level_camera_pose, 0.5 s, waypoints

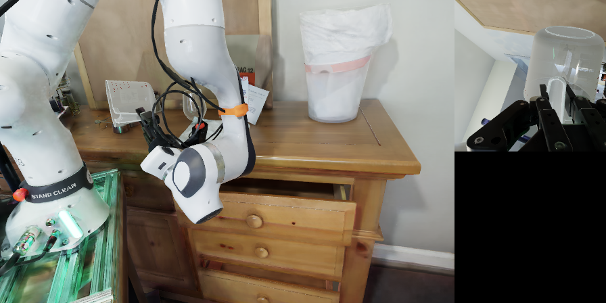R -260 222 696, -54 -48 69, -25 88 41, 22. Camera 356, -5 46 89, 99 11 0
R435556424446452569475588541022

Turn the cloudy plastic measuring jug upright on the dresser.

R438558431474455585421561508000
